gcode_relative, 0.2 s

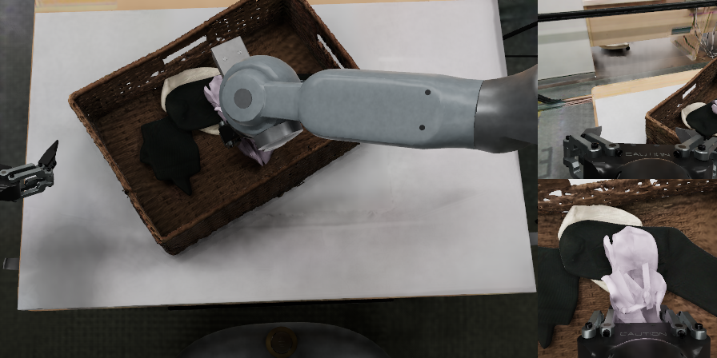R 465 37 18, 17 7 -98, 37 -93 0, 43. L 423 336 189, 79 -19 -59, -26 -96 -3, 101. Camera 133 18 1019, 25 -1 -97, -4 -100 0

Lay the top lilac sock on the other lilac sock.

T1 G91 G1 X-1.1 Y0.1 Z24.7 A0.0 B0.3 C0.0 S0.0
